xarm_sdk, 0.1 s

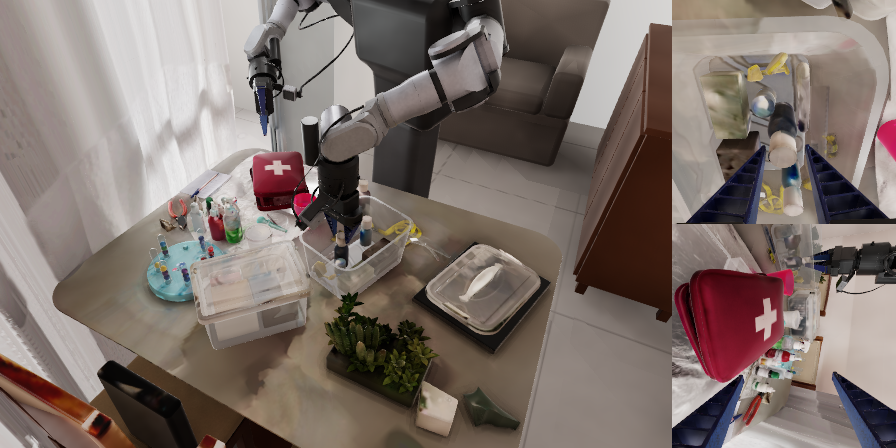R 323 -244 179, 47 79 -38, 20 33 92, 90. L 430 206 94, 0 0 -100, 5 -100 0, 41. Camera 990 809 818, -52 -57 -64, -74 67 1
right.set_servo_cartesian([322.7, -244.0, 178.8, 112.4, 0.0, 149.2])
right.set_gripper_position(736)
left.set_servo_cartesian([429.5, 206.4, 93.8, 179.9, 0.2, 2.8])
left.set_gripper_position(336)

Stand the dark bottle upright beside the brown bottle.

right.set_servo_cartesian([322.6, -244.0, 178.8, 112.4, 0.0, 149.2])
right.set_gripper_position(743)
left.set_servo_cartesian([429.4, 207.3, 89.8, 179.9, 0.3, 2.7])
left.set_gripper_position(0)
